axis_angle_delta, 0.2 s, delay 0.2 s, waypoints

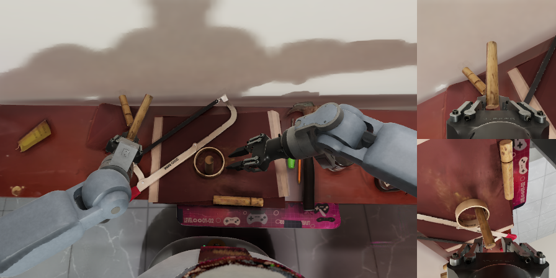R 337 -28 141, -6 71 -70, -95 19 26, 32. L 418 250 80, 67 7 -74, -29 -90 -34, 23. Camera 109 20 993, 32 1 -95, 4 -100 0

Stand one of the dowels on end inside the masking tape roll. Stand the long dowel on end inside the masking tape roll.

right position: -2.4 -2.6 -0.5; rotation: -0.04 0.69 -0.72 40.2; gripper: 3.3
left position: -0.9 -3.0 3.0; rotation: 0.47 -0.18 -0.86 42.3; gripper: 0.0
